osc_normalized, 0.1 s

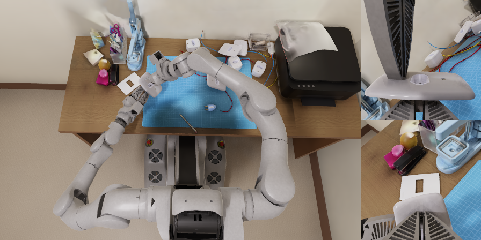R 587 201 162, 25 52 -82, 68 -69 -23, 4. L 583 208 105, 88 -45 -16, -45 -68 -57, 12. Camera -15 55 1252, 34 -1 -94, 1 -100 2

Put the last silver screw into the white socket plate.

[0.000, -0.001, 0.005, 0.000, 0.000, 0.000, 0.70, 0.001, 0.002, 0.000, 0.000, 0.000, 0.000, 1.00]
